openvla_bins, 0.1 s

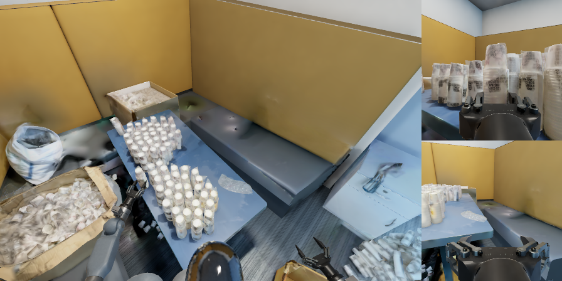R 455 488 943, -33 -47 82, 94 -23 25, 103. L -432 250 1224, 31 -74 60, 95 24 -20, 51. Camera 1431, 4 -70 -71

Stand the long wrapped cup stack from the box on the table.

128 128 128 128 128 128 255 128 129 129 128 128 128 79
